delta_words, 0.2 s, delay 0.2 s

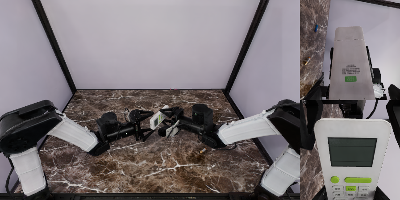R 57 504 479, -81 18 56, -9 -98 18, 55. L 6 494 434, 93 -1 38, -8 -98 17, 89. Camera 678, 0 65 76, 100 0 0

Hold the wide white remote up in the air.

R right 0 tipaway 0 close 13 L right 1 down 4 away 2 tipnear 1 tipleft 1 close 1
